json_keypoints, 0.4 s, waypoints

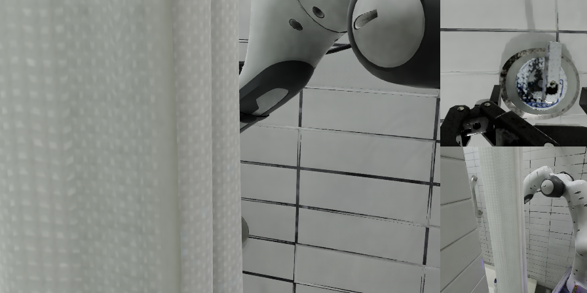R 762 -213 399, 43 -81 -40, 89 45 5, 88. Camera -85 564 637, 68 -68 -25, -71 -71 0
{"arm": {"points": [711.3, -115.3, 447.0, 714.4, -236.8, 396.7, 810.5, -188.7, 401.6]}}

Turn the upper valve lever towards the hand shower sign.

{"arm": {"points": [736.8, -105.9, 434.3, 746.9, -229.7, 391.0, 840.7, -177.2, 396.7]}}
